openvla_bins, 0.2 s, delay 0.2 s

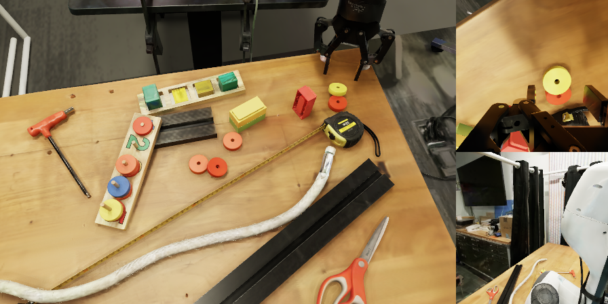R 222 -157 700, -4 72 69, 94 26 -21, 52. Camera 601, 0 -46 -89

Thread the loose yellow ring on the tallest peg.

128 128 128 128 128 128 165
